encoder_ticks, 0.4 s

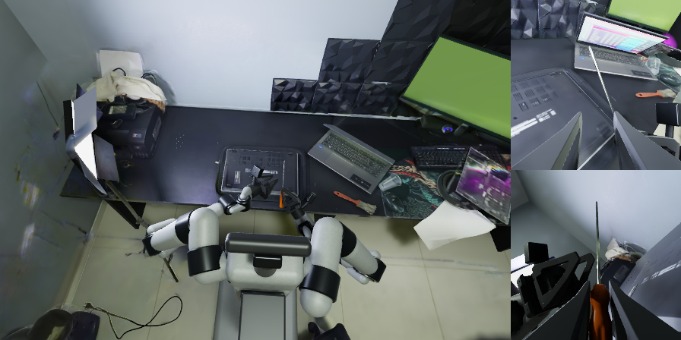R joints 1 51 -53 -100 97 -34 -60, 392 -81 106, 67 59 46, 64 -15 -75, 19. L joints -8 49 -48 -126 45 4 6, 421 -33 156, 65 -73 -20, -67 -68 29, 31. Camera -170 23 1191, 52 2 -85, 6 -100 1
2060,2631,1444,915,3157,1656,1361,19,1955,2606,1497,609,2555,2088,2117,31

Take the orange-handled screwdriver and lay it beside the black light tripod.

2060,2631,1444,915,3157,1656,1361,0,2016,2558,1506,594,2569,2072,2194,31
